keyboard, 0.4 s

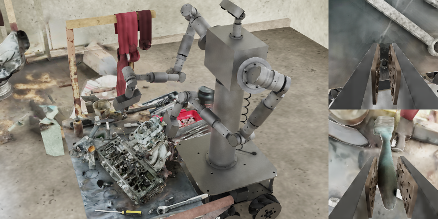R -233 1209 1762, -24 86 44, 82 -6 56, 20. L -8 1296 1586, -34 94 -6, -18 0 98, 8. Camera 1317, 0 56 83, 100 0 0

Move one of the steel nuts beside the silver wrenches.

R> d1 f2 s1 l1 x20 L> f1 s1 x8
